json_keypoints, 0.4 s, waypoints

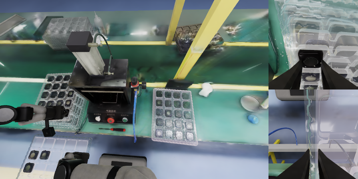R 254 91 69, -1 -1 -100, 1 100 -1, 12. L 470 265 87, 26 1 -97, -9 100 -2, 29. Camera 350 -176 671, 43 7 -90, 6 -100 -5
{"right": {"points": [254.6, 91.2, 189.2, 253.8, 74.4, 69.3, 254.1, 106.6, 69.1]}, "left": {"points": [439.3, 264.0, 203.4, 467.7, 289.4, 86.9, 472.3, 240.3, 87.8]}}

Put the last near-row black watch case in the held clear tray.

{"right": {"points": [254.6, 91.1, 189.3, 253.9, 80.5, 69.3, 254.0, 100.5, 69.2]}, "left": {"points": [438.7, 269.7, 204.2, 466.6, 297.1, 88.0, 471.6, 247.1, 88.3]}}
